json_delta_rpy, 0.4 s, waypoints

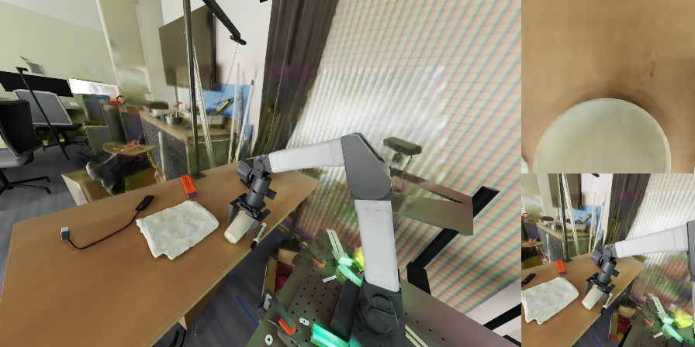R 405 94 49, 13 21 -97, -96 -21 -18, 74. Camera 139 353 438, 56 -71 -43, -75 -65 12

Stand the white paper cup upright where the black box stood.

{"arm": {"position": {"x": 3.8, "y": 6.3, "z": -18.1}, "rotation": {"roll": -1.2, "pitch": 2.6, "yaw": 0.2}}}
